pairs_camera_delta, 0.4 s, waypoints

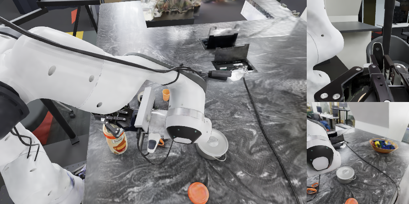R -175 43 579, -98 -13 14, 18 -76 62, 16. Camera 697, 0 -63 -78

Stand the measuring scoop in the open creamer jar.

position x=+2 y=+18 z=+15 rotation rx=+0.6 ry=-1.3 rz=-1.2 grip=-16
